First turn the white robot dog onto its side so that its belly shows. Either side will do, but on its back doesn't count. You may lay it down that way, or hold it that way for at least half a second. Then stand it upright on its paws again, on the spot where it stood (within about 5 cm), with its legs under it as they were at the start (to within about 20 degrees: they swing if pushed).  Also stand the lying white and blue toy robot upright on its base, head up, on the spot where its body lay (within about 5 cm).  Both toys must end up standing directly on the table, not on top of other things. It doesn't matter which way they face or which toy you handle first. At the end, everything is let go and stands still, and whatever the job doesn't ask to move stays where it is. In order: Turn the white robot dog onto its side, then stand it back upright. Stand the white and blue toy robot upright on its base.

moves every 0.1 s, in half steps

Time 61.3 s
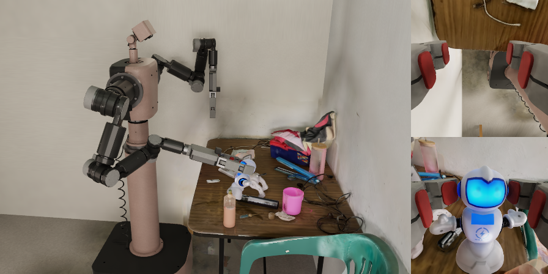C519 R551659621596528501505484401066e410651583 L516655806500600498493498400105e495602830

R472500505501498488490e436500505
R472500503501498488490
R474502503501500490490
R474502505501498492490
R472502505503498492490
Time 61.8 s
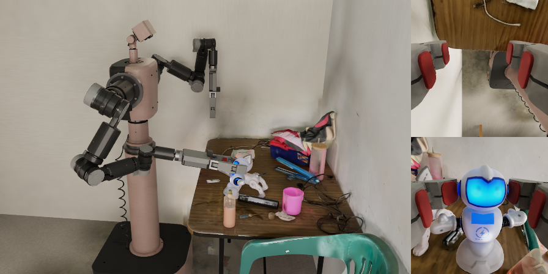C519 R544658623598518503505485401066e396649584 L516655806500600498493498400105e495602830

R472502503501498492490
R472502505501498494490e474486485
R472502505503498494490e482484480
R473500507501498492490
R470500505499498492490
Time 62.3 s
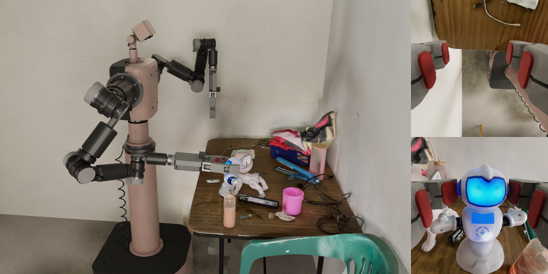C519 R537658624599510505506488401065e389646581 L516655806500600498493498400105e495602830

R472500505501498494490
R474502505501498494490
R474502505503498494490
R473504507503498494490
R473504507501498494490
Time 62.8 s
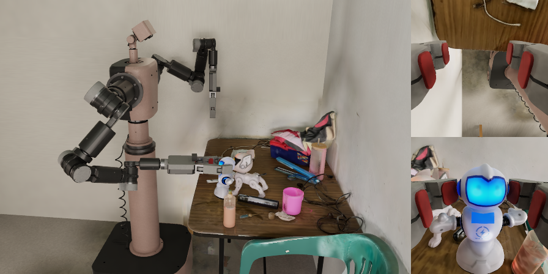C519 R530658625600504506506490401065e387642576 L516655806500600498493498400105e495602830

R473506507502498496490
R472504505504498496490e504490481
R472504505504498496490e506492483
R475504509503498494490
R475508507503498494490
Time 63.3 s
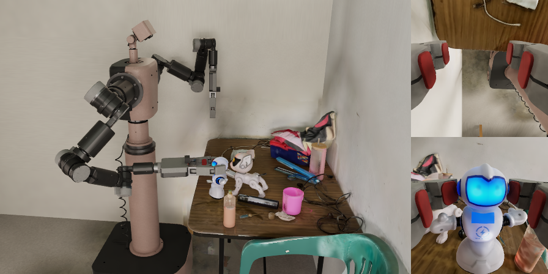C519 R522659626600498507507493401065e387641573 L516655806500600498493498400105e495602830

R474510505502498496490
R474512505502498496490
R475512507504498496490
R475512507504498498490
R474510505504498498490
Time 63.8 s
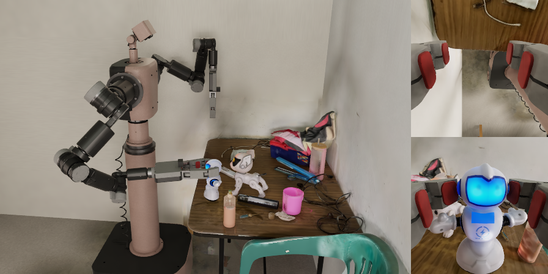C519 R516661628599494509509496400065e386640573 L516655806500600498493498400105e495602830

R476512505504498496490
R476510505
R484506504502500498490
R492510501
R492516501
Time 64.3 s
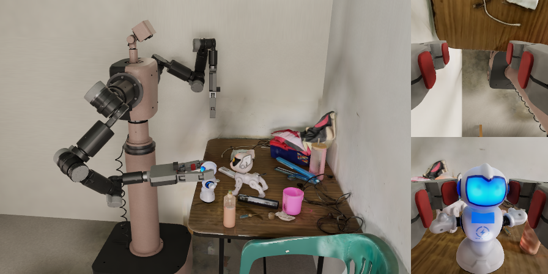C519 R511665629599492510509497400065e385641574 L516655806500600498493498400105e495602830

R492516503502500498490
R494514503
R494514501e510504499
R494510501e510504499
R494510503500498498490
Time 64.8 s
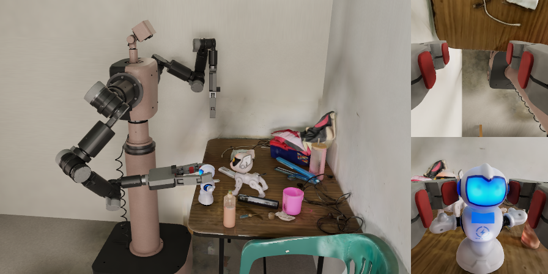C519 R509668629599491510510498400065e387642576 L516655806500600498493498400105e495602830

R496510500
R496508500
R496506500
R498506500502500500490
R498506500
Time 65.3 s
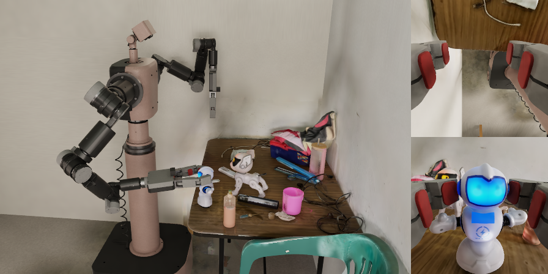C519 R508670629599490510510499401065e387643576 L516655806500600498493498400105e495602830

R498506502
R498504500
R498504500
R498504500
R498504500
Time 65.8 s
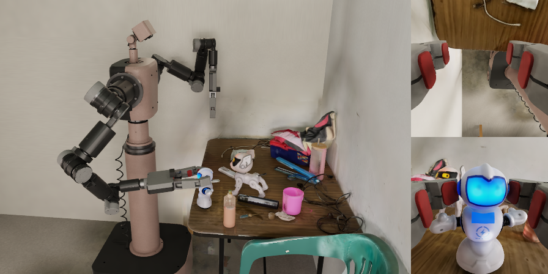C519 R507672630599490511510499401065e387643577 L516655806500600498493498400105e495602830

R498504500502500498490
R498502500
R498502500
R498504500
R498504502
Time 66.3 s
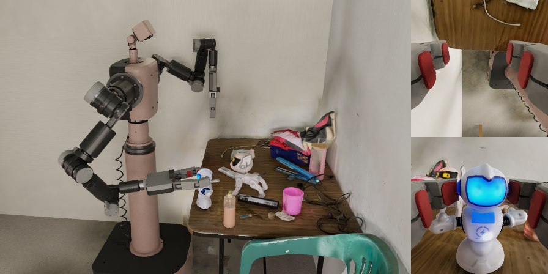C519 R506673630599489510510499401065e388644578 L516655806500600498493498400105e495602830

R498504500
R498504500
hold
hold
hold
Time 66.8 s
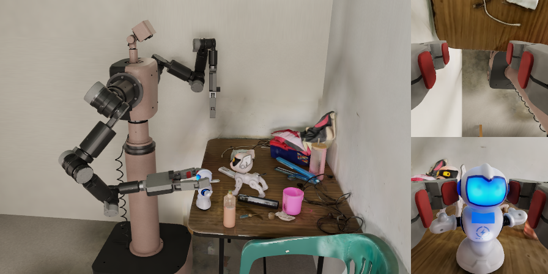C519 R506674630599490510510499401065e388644579 L516655806500600498493498400105e495602830

hold
hold
R500500500500500500540
R500500500500500500540
R500500500500500500540
R500500500500500500510
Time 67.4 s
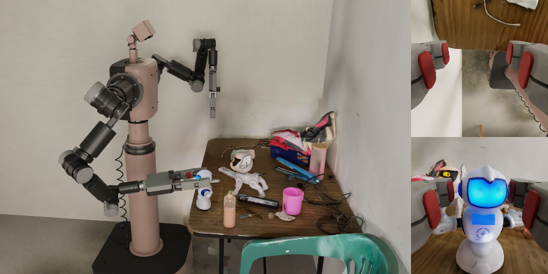C519 R506673630599489510510499401100e388644579 L516655806500600498493498400105e495602830

R500500500500500500509
hold
hold
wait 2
R492492499
R482484498
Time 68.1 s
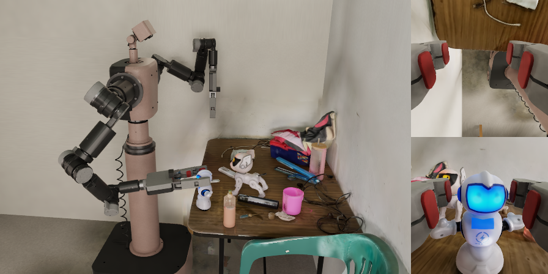C519 R505671629599488510510500401106e387644578 L516655806500600498493498400105e495602830

R480482498
R480482498
R480482498
R482484498
R482484498
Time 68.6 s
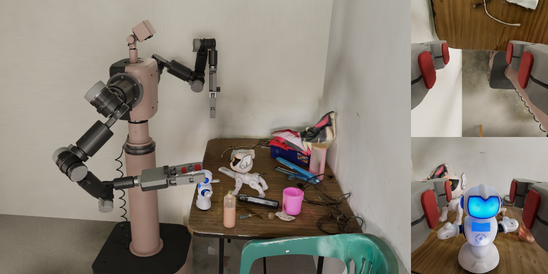C519 R500666629599488510510500400106e383641575 L516655806500600498493498400105e495602830

R480484498
R480484498
R480482498
R478482498
R482486498
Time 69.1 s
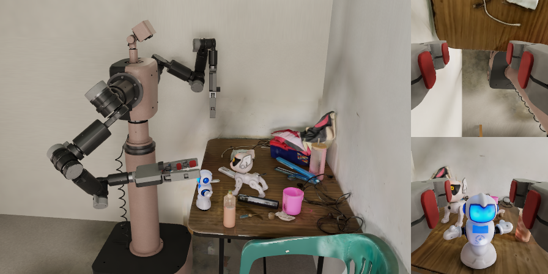C519 R495662628599489510510500400106e380637573 L516655806500600498493498400105e495602830

R482486498e502490486
R480482498e500490486
R480482500
R480482498
R480482498
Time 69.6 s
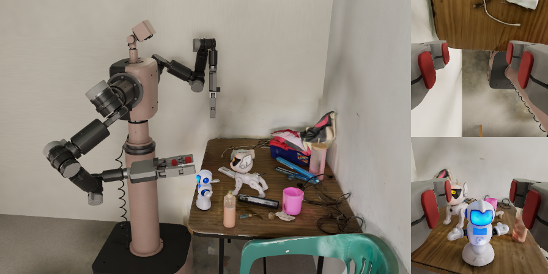C519 R490657627599488510510500400106e379634570 L516655806500600498493498400105e495602830

R482486500
R490494499
hold
hold
hold
